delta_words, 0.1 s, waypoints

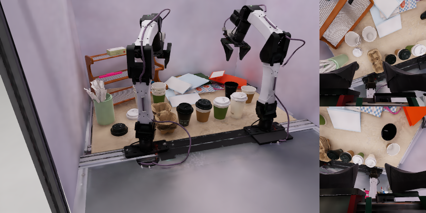R 408 368 1203, -19 94 29, 92 7 38, 85. L -22 366 1099, 9 83 55, 99 0 -16, 85. Camera 675, -1 49 87, 100 1 0

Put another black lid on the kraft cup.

done
